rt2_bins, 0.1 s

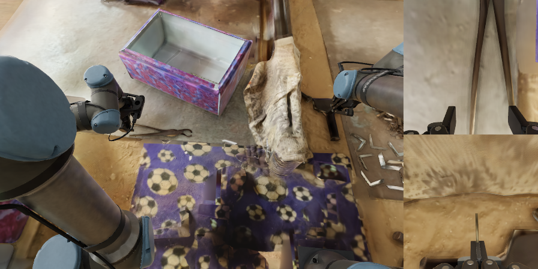R 566 -431 85, -1 26 -97, 100 2 0, 2. L 488 364 41, 5 -1 -100, -100 5 -5, 60. Camera 73 3 806, 44 8 -89, 9 -100 -4

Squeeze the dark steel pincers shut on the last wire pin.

0 116 132 146 125 128 128 254 128 128 128 128 128 128 81
